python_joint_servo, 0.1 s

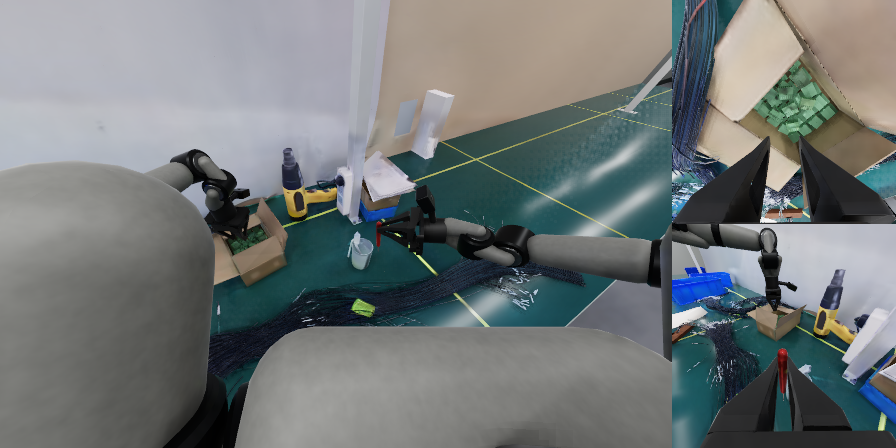R joints -40 74 -71 -118 46 -23 -29, 413 -54 215, 25 94 -22, 97 -26 1, 11. L joints -38 56 -33 -87 86 79 18, 473 343 115, 2 -4 -100, -12 -99 4, 34. Torso joints 606. Base. Camera 63 58 592, 69 0 -72, 0 -100 0
right.servo_j([-0.702, 1.288, -1.231, -2.055, 0.801, -0.400, -0.510])
right.gripper.move(0.011)
left.servo_j([-0.669, 0.979, -0.582, -1.515, 1.507, 1.384, 0.320])
left.gripper.move(0.034)
torso.move(0.606)
base.move(0.000, 0.000, 0.000)

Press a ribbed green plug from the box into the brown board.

right.servo_j([-0.711, 1.213, -1.201, -2.017, 0.817, -0.359, -0.510])
right.gripper.move(0.000)
left.servo_j([-0.820, 0.919, -0.756, -1.349, 1.589, 1.343, 0.335])
left.gripper.move(0.036)
